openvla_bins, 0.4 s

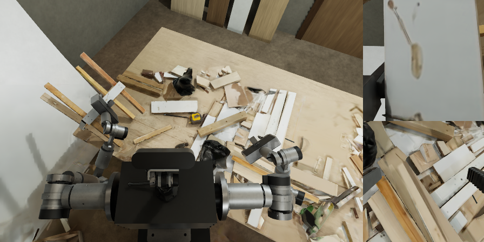R 361 111 1139, 1 -11 99, 82 -57 -7, 92. L -427 -120 1215, -32 -50 80, 44 67 59, 46. Camera 1314, 1 -49 -87

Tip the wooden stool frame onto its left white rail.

128 128 128 128 128 128 255 101 127 150 100 167 114 8
